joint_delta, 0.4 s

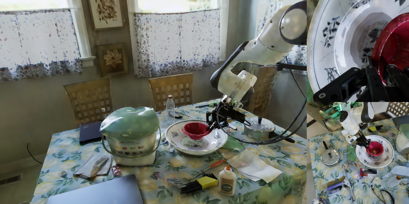R joints -33 26 0 -118 54 146 -18, 560 -288 98, 43 26 -87, 75 43 50, 13. Camera 160 554 629, 64 -68 -37, -75 -66 -7

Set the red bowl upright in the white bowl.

R499532508511525516471487
